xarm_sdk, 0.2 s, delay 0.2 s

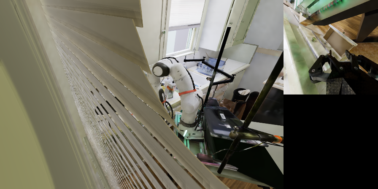R 214 -127 -103, -37 -49 -79, -7 86 -50, 60. Camera 178 866 938, 20 -81 -56, -97 -24 0
arm.set_servo_cartesian([214.2, -126.5, -103.2, -147.6, -21.0, 172.1])
arm.set_gripper_position(579)

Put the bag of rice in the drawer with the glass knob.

arm.set_servo_cartesian([254.5, -197.1, 28.1, -150.3, -8.3, 160.9])
arm.set_gripper_position(580)
